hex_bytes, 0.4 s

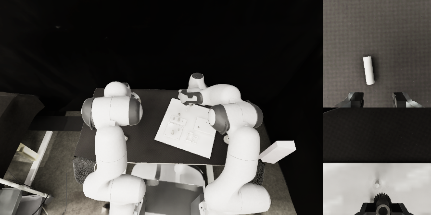R 224 1076 787, 0 100 -1, 94 -1 -34, 15. L -223 1083 710, 0 100 0, 74 0 67, 33. Camera 1152, 1 82 57, 100 -1 0

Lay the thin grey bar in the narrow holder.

7FD7FC81A800800800FFF8607A589080D7F378192A
